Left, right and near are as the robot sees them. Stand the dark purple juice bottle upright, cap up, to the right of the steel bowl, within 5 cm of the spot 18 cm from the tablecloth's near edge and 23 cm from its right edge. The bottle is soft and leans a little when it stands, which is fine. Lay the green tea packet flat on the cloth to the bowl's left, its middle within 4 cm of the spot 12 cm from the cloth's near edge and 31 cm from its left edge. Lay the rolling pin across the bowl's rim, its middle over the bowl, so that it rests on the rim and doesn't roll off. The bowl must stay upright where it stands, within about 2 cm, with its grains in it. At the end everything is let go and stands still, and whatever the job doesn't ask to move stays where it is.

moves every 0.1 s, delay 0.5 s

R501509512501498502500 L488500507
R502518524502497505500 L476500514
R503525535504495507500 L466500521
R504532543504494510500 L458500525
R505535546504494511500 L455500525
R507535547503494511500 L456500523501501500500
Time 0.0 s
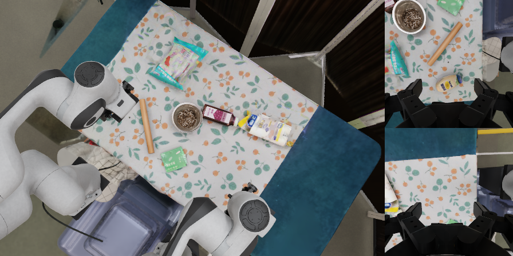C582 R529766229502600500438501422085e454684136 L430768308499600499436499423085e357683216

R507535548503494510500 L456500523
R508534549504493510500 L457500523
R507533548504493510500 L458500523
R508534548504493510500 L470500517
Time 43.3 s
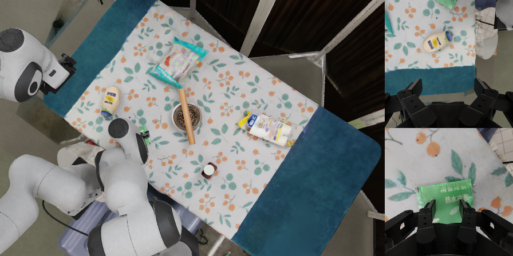C582 R432842287500600500402500479040e460694215 L381768330500600500437500423085e357684214

R502499499
R502499499
R502498499
R502481499
R502463499
R501447499
R499433501
R497427500502499501540
R497426499502499502540
R497445497502499502540
R497465497502499502534
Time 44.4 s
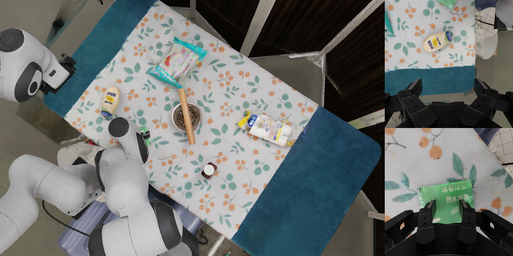C582 R433839287501600498402501480040e461693213 L381768330500600500437500423085e357684214

R498483496501498502526
R498494496501498502518
R497497497501498502510
R497495498
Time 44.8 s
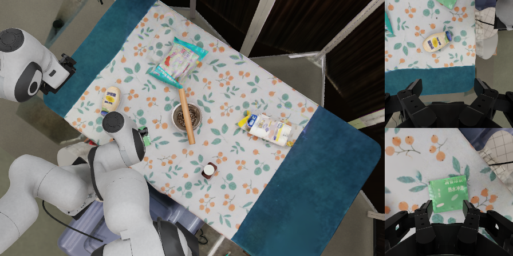C582 R434822288502600498402501480055e464686204 L381768330500600500437500423085e357684214

R497494500502498502500
R498494501
R499495501
R499497501
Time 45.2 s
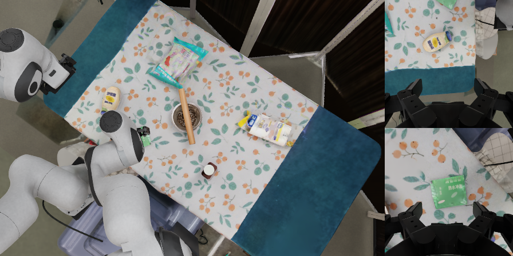C582 R434817287502600499402502480084e465684200 L381768330500600500437500423085e357684214

hold
hold
R500502501
R500502501
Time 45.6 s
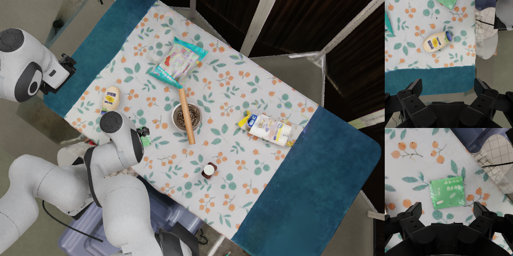C582 R433816287501600498402500479085e465683199 L381768330500600500437500423085e357684214

R500501501
hold
hold
hold
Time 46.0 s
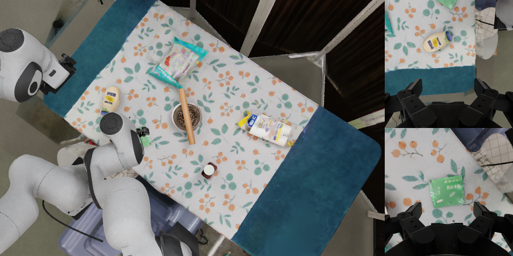C582 R433815287500600500402500479085e466683198 L381768330500600500437500423085e357684214

hold
hold
hold
hold
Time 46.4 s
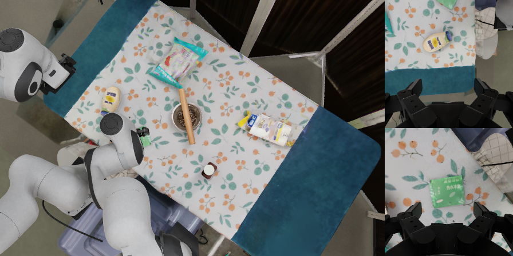C582 R433815287500600500402500479085e466683198 L381768330500600500437500423085e357684214

hold
hold
hold
hold
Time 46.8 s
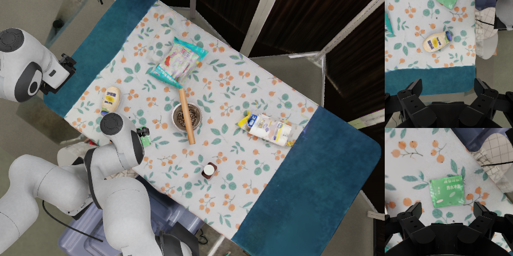C582 R433815287500600500402500479085e466683198 L381768330500600500437500423085e357684214

hold
hold
hold
hold
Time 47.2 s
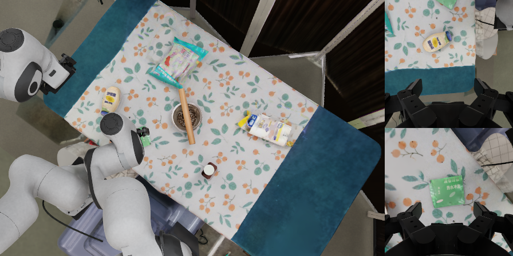C582 R433815287500600500402500479085e466683198 L381768330500600500437500423085e357684214

done
